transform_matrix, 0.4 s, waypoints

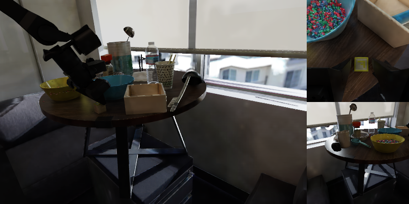R 336 -123 41, 45 -7 -89, -17 -98 -1, 42. Camera -6 -608 253, 74 56 -38, 59 -81 -5
matrix: 0.877 -0.173 0.449 0.336 -0.158 -0.985 -0.070 -0.123 0.454 -0.010 -0.891 0.041; gripper: 0.042

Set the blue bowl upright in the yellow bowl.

matrix: 0.826 -0.354 0.440 0.348 -0.392 -0.920 -0.004 -0.117 0.406 -0.169 -0.898 0.091; gripper: 0.034
